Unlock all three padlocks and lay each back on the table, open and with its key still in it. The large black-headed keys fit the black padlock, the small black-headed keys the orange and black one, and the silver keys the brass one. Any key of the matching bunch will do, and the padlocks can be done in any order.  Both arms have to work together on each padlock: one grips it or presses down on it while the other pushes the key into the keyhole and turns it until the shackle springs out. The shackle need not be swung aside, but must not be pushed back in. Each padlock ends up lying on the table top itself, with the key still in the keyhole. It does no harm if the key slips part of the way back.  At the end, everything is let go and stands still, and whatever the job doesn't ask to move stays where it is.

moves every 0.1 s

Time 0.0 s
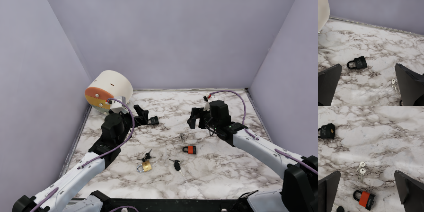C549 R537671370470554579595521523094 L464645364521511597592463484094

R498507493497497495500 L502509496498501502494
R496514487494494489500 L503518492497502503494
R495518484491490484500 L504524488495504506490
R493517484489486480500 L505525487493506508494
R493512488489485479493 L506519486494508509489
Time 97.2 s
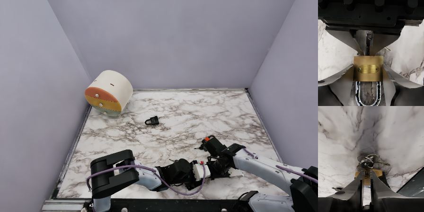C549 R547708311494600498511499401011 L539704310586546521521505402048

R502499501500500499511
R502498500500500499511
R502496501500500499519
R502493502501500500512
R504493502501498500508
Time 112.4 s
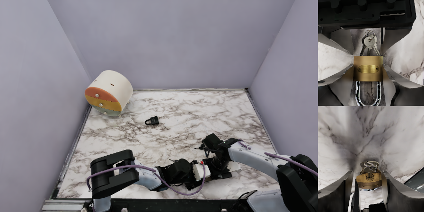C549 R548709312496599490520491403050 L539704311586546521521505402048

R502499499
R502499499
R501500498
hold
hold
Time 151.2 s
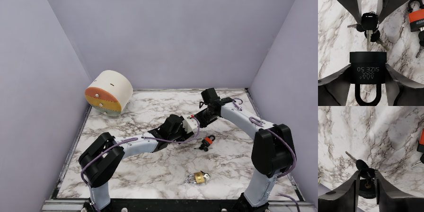C549 R540685374488593535551536421026 L522684364563550559551531420054

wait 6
R500501502500501500490
R501501503500502499490
R501501502
R501502502
R501504500
R500504499
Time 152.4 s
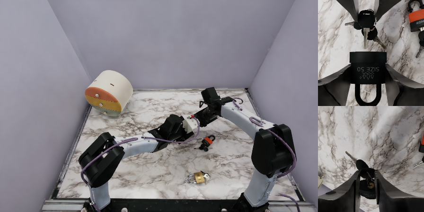C549 R540684375489593536549537421026 L522684364563550559551531420054

R500504499
R500504499
R500504499
R500504499
R500502499
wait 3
R500500498500499499490
R500500498
R500500498
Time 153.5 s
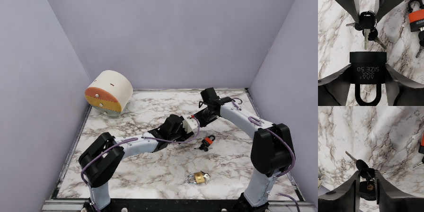C549 R540685375489593535550536421026 L522684364563550559551531420054

hold
R499500498500498499490
R498500497
R496500496
R495500496500497500490
R496500496
R497500497
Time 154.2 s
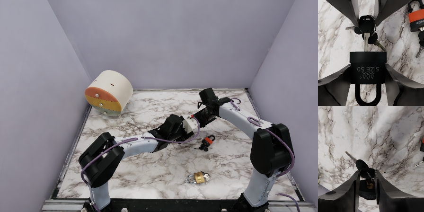C549 R538685375489593535551536422026 L522684364563550559551531420054

R496500496
R495500496500497500490
R496500496
R496500497
R497500497
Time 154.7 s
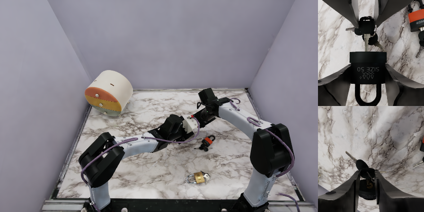C549 R538685374490593536552535422026 L522684364563550559551531420054

R497500497
R497500497
R497500497
R497500497
R498500498
R499500498
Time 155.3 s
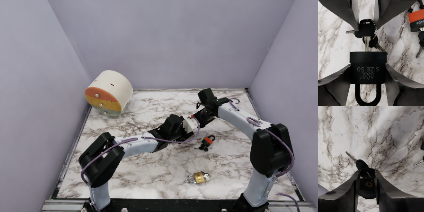C549 R537685374489593535553535423026 L522684364563550559551531420054

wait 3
R500500499
R499501498499500501490
R497500497
R496501496498500502490
R494501495497500503490
R492501493497500504490
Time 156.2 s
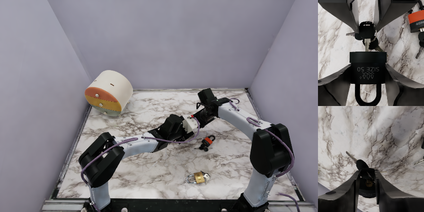C549 R536685373488593535553536423026 L523684364563550559551531420054

R491502491496501504490
R489503490496501504490 L499501499
R488502490496501503490 L499502499
R489502490497501503490 L498502500
R490501491497501502490 L498501500
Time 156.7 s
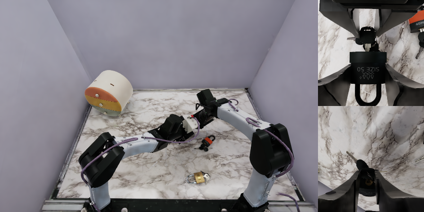C549 R535686372486593533552535422026 L522684364563550559551531420054

R490501491497500502490
R491500492497500502490
R492500492497500502490
R492500492497500503490
R492500493497500503490
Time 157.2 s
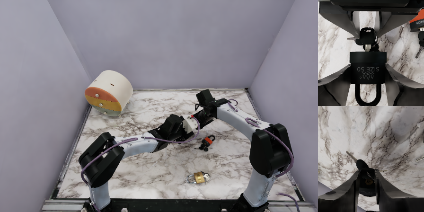C549 R535686372487594533551535422026 L522684364563550559551531420054

R492500493498499502490
R493499493498499502490
R493499494498498502490
R500500500500500500490
hold
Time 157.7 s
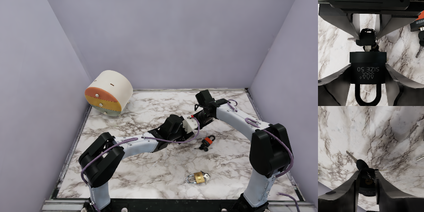C549 R534686371487594533550534421026 L522684364563550559551531420054

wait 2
R499500500494500496490 L501500500506499503490
R498500499489501493490 L501499500512499506490
R498500499484501490490 L500500500517498509490
R498501498481502488490 L499500500520497511490
R501502496480502487490 L501501498521498511490
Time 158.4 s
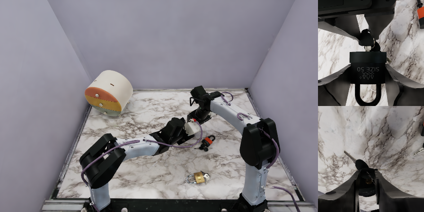C549 R533686372495598519553519417026 L521684365557547568550546426054

R503502495479503486490 L503500498522499512490
R506502495485503490490 L505500498516500508490
R507502494490504493490 L507501498510501505490
R508502494495503495490 L508501497506502501490
R507501497497503496490 L507500497504502499490
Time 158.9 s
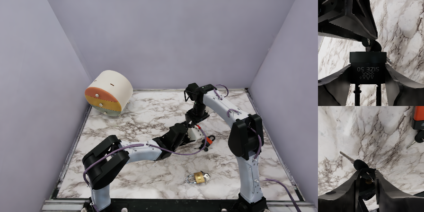C549 R532687372502600506553504415026 L521683364552543574545560434054

R505500498498502497490 L506500499503501499490
R505500499498501497490 L506500499503501498490
R504501499498501498490 L505501499
R503502499 L503501499
R501504499 L502502498
